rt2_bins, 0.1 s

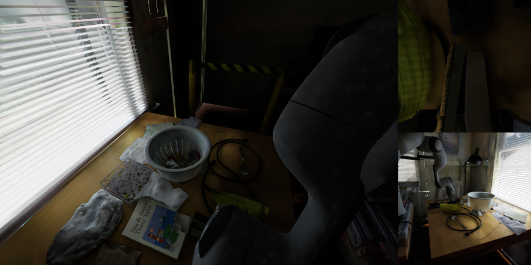R 482 295 43, 6 -61 -79, 13 79 -60, 55. Camera 484 485 607, 19 -75 -63, -97 -26 1

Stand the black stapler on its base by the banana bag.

0 128 130 129 129 127 128 24
